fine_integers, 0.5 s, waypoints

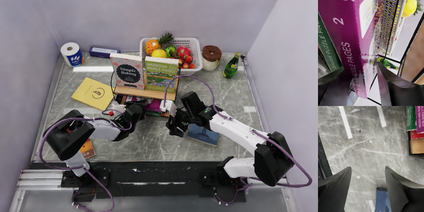R 205 -78 117, 14 66 -74, 97 -25 -4, 59. L 337 57 92, 88 -12 -45, 44 -7 89, 43. Camera -185 2 969, 51 -2 -86, -1 -100 2
20500,-7833,11691,-20310,-15492,-7570,5938,33660,5660,9179,16374,14074,8791,4293

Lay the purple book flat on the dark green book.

20540,-7812,11645,-20369,-15458,-7647,5992,29173,6714,9179,17107,14529,8543,4314
